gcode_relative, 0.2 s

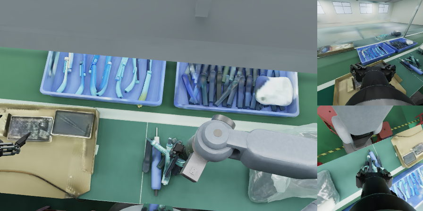R 261 -50 158, -4 23 -97, 40 89 20, 43. L 307 442 251, 75 -31 -58, -40 -91 -3, 103. Camera 115 -4 1154, 31 3 -95, 10 -99 0

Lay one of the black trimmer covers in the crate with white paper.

T1 G91 G1 X-7.8 Y8.8 Z-35.8 A0.5 B0.3 C0.6 S42.5
